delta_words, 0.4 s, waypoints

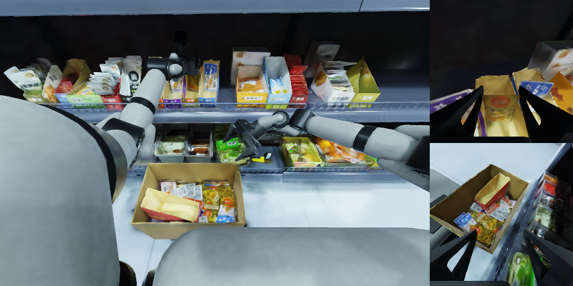R 55 445 397, -75 60 -28, -48 -20 85, 83. L -97 267 732, 35 27 90, 94 -5 -35, 63. Base. Camera 391, -1 72 70, 100 1 0

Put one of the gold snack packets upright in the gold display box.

R right 0 tipaway 0 open 1 L right 1 up 3 near 3 tipaway 0 open 5 B500500500
